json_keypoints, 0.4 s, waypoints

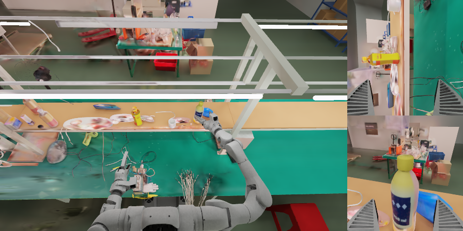R 701 -301 613, 90 23 -37, 25 -97 1, 111. L 372 247 547, 94 -3 -33, -33 2 -94, 119. Camera -59 -32 1576, 62 -3 -79, -3 -100 2
{"right": {"points": [592.6, -328.6, 657.4, 684.1, -237.5, 612.4, 717.0, -364.4, 613.3]}, "left": {"points": [258.7, 250.4, 586.5, 348.6, 247.7, 480.8, 395.0, 245.3, 612.3]}}

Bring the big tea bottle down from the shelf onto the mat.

{"right": {"points": [617.7, -318.8, 656.9, 709.5, -231.4, 606.6, 738.0, -357.9, 605.8]}, "left": {"points": [258.7, 250.4, 586.5, 348.7, 247.7, 480.9, 394.9, 245.3, 612.2]}}
